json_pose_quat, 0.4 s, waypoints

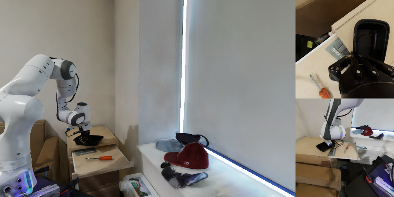R 612 252 30, 24 21 -95, 92 26 29, 11. Camera -376 -806 558, 88 45 -12, 46 -89 1
{"arm": {"position": [0.612, 0.252, 0.030], "rotation": [0.033, 0.589, 0.792, 0.159], "gripper": 0.011}}

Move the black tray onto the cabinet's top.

{"arm": {"position": [0.611, 0.253, 0.031], "rotation": [0.032, 0.589, 0.791, 0.160], "gripper": 0.000}}
